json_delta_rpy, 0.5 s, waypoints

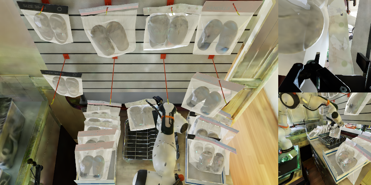R 799 -88 294, 78 47 -41, 35 21 91, 71. Camera -16 2 1504, 59 2 -80, 3 -100 0

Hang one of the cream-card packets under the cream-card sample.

{"arm": {"position": {"x": 3.1, "y": 2.4, "z": -3.5}, "rotation": {"roll": 0.1, "pitch": 1.5, "yaw": 0.0}}}
